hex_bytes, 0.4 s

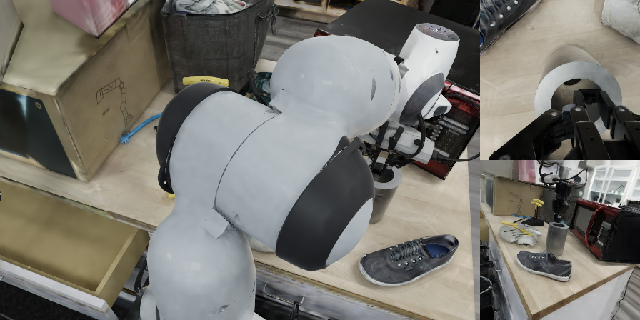R 316 675 561, -2 100 -3, -88 0 48, 21. Camera 854, 0 76 66, 100 1 0

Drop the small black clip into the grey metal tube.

8077FA823800800800FFF
